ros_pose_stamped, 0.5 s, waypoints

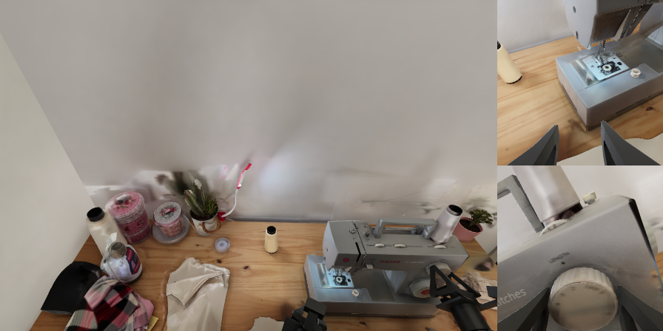R 508 -474 233, 100 -4 3, -2 -89 -45, 54. L 423 -103 187, 81 -41 -42, -45 -89 0, 35. Base. Camera 153 62 877, 79 0 -61, 1 -100 1
right_pose: {position: {x: 0.5081, y: -0.4737, z: 0.2335}, orientation: {x: -0.676, y: 0.173, z: -0.700, w: 0.151}}
right_gripper: {position: 0.0544}
left_pose: {position: {x: 0.4233, y: -0.1031, z: 0.1869}, orientation: {x: 0.819, y: -0.198, z: 0.523, w: 0.124}}
left_gripper: {position: 0.0352}
base: {forward: 0.0000, left: 0.0000, turn_left: 0.000}

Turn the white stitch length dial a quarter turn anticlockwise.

right_pose: {position: {x: 0.5076, y: -0.4731, z: 0.2314}, orientation: {x: -0.688, y: -0.116, z: -0.704, w: -0.133}}
right_gripper: {position: 0.0396}
left_pose: {position: {x: 0.4235, y: -0.1031, z: 0.1869}, orientation: {x: 0.819, y: -0.198, z: 0.523, w: 0.124}}
left_gripper: {position: 0.0359}
